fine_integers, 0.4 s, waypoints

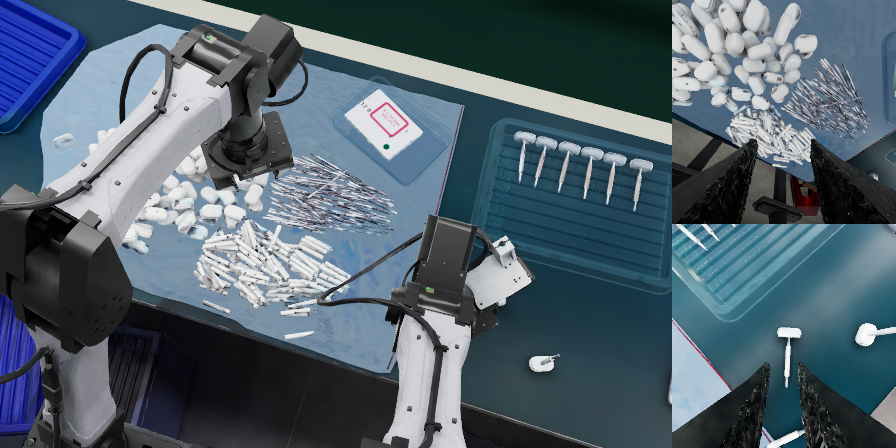R 332 -229 56, 39 -37 -84, -69 -73 0, 30. L 385 97 128, -1 -1 -100, 60 -80 0, 55. Camera 75 -115 890, 34 11 -93, 30 -95 0
33227,-22932,5581,26285,-10439,7642,3012,38460,9736,12812,29740,9946,-244,5453

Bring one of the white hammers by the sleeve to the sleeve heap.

33248,-23328,5269,25787,-10757,7769,3001,38085,8924,12512,29655,10180,-792,5412
